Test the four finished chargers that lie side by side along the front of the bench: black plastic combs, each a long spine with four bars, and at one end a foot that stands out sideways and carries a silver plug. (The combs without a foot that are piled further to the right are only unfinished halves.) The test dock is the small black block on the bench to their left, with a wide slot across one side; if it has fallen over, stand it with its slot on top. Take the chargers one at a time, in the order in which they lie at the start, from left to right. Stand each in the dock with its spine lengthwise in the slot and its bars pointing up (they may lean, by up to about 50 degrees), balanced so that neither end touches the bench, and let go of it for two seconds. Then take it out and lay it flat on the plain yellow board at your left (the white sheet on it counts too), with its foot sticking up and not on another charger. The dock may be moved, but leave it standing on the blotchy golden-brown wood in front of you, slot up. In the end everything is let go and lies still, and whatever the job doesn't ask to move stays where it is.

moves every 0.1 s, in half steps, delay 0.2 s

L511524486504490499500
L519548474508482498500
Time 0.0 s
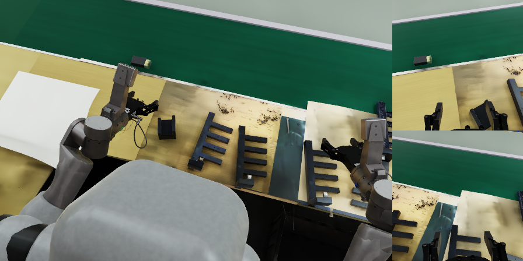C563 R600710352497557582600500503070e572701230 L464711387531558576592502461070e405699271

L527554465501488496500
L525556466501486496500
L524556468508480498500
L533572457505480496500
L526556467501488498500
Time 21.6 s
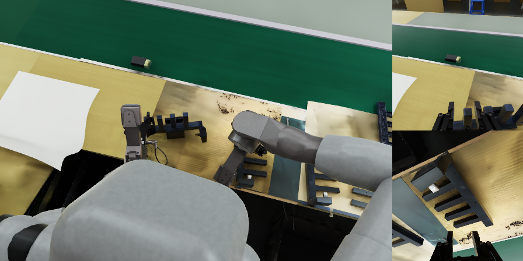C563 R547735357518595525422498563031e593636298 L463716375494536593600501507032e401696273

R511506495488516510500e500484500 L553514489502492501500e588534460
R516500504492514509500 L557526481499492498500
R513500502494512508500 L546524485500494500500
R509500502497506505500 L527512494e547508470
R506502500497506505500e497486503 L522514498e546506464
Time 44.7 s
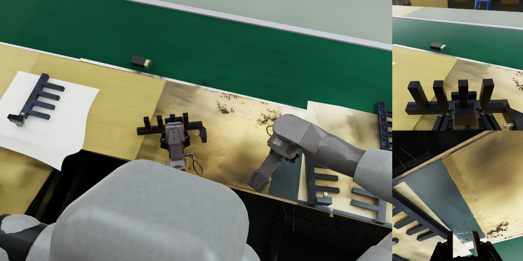C563 R570734352518596521426499567031e606632286 L484734375488534593599501513031e430706267

R563510488483532520500 L498502521502500499475
R563510488483532520500e512504484 L500498508502500499475
R561510488485532521500 L501498502502500499485
R566510489488532522500 L501498502500500500494
R563510488488530522500 L500470508500500500494
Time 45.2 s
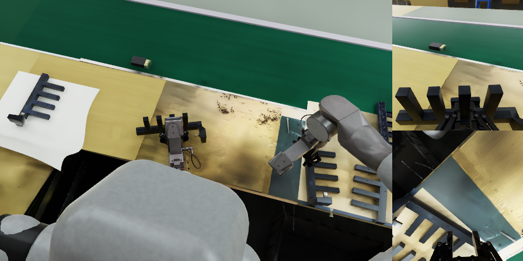C563 R585736348503600503447499585031e610633280 L483738381487534593599502513014e431706270

R559512489490530522500 L498440515500500500493
R540510493494520514500 L498440515
R543510490494522514500 L482452516495510497490
R547510488492526521500 L463460517482520497490
R563512486492530523500 L445462518480524497490
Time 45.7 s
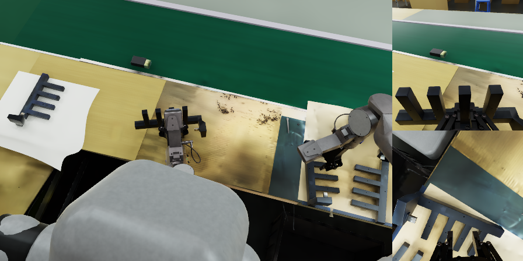C563 R597738346484599496467499595031e612637277 L483730383489536593599502511014e430706271

R559514487494530523500 L446474516480526497490
R552512487495526520500 L441488513478528502490
R547512488497524518500e491520511 L441488513478528504490
R535512492498520515500e488518516 L440486515481526506490
R535512490497516511500 L442486515481526506490
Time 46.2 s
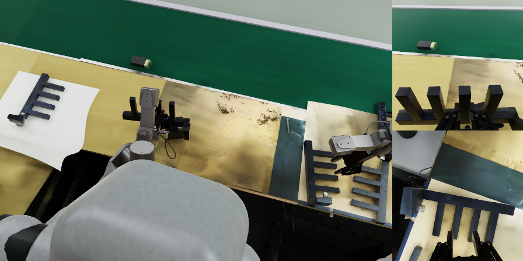C563 R609739343463593498491498600031e611642276 L472728385512556582599501485014e412702273

R524510491496512509500 L442486517479526508490
R517508495498508507500 L441486519480528510490
R510508497500506506500 L441490519482528509490e414424563
R508506498500506506500 L437494518481526512490e413408565
R507506496499504504500 L437498518482528516490
